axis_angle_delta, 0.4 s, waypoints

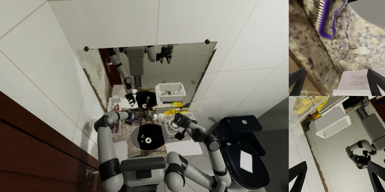R 278 -267 450, 78 -1 -62, 33 86 40, 89. L 478 94 121, 25 4 -97, -90 37 -22, 89. Camera -93 -5 1182, 62 -4 -79, -8 -100 -2

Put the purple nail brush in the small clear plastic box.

left position: 0.2 -5.6 -4.0; rotation: 0.18 0.06 -0.98 19.5
